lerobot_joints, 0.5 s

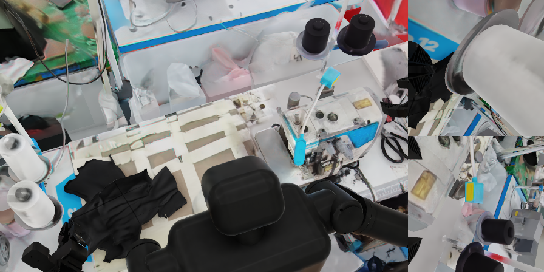R joints 36 -52 -91 -121 -20 65 96, 265 -549 299, 72 39 -57, 48 -88 0, 94. L joints 23 8 86 -144 116 89 25, 265 403 135, 89 -10 -44, 13 -87 47, 9. Camera -251 197 1327, 48 -18 -86, -35 -94 0
{"right_j1.pos": 36.3, "right_j2.pos": -51.8, "right_j3.pos": -91.3, "right_j4.pos": -121.2, "right_j5.pos": -20.0, "right_j6.pos": 65.2, "right_j7.pos": 95.6, "right_grip.pos": 100, "left_j1.pos": 22.9, "left_j2.pos": 8.2, "left_j3.pos": 85.5, "left_j4.pos": -144.4, "left_j5.pos": 116.2, "left_j6.pos": 89.0, "left_j7.pos": 24.6, "left_grip.pos": 10}

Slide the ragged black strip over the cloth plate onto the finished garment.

{"right_j1.pos": 36.3, "right_j2.pos": -51.8, "right_j3.pos": -91.3, "right_j4.pos": -121.2, "right_j5.pos": -20.0, "right_j6.pos": 65.2, "right_j7.pos": 95.6, "right_grip.pos": 100, "left_j1.pos": 22.8, "left_j2.pos": 6.9, "left_j3.pos": 84.7, "left_j4.pos": -145.8, "left_j5.pos": 96.3, "left_j6.pos": 88.6, "left_j7.pos": 6.5, "left_grip.pos": 0}
